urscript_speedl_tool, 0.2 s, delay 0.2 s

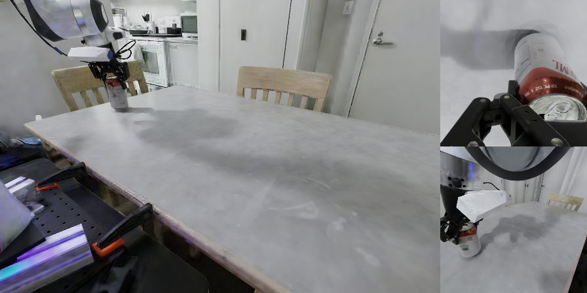R -405 218 911, 4 96 26, -99 0 15, 67. Camera 308, 0 47 88, 100 0 0

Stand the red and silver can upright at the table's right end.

speedl(in_tool([-0.023, 0.001, -0.077, 0.00, 0.00, 0.00]), a=5)
rq_move(64)
